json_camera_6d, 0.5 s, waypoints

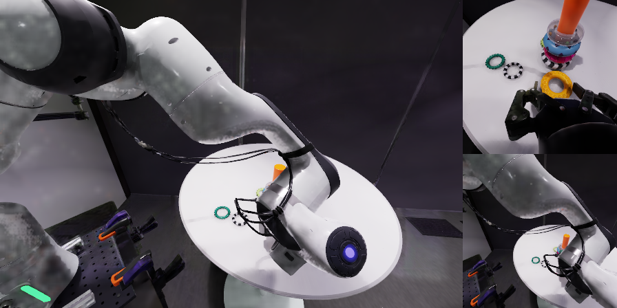R 159 239 571, -3 28 96, 100 -3 4, 88. Camera 514, -1 -88 -48
{"arm": {"position": [0.159, 0.239, 0.571], "rotation": [-0.036, -0.960, 0.277, 0.999, -0.025, 0.041], "gripper": 0.088}}

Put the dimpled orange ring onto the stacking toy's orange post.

{"arm": {"position": [0.164, 0.250, 0.579], "rotation": [-0.055, -0.957, 0.286, 0.998, -0.043, 0.051], "gripper": 0.088}}
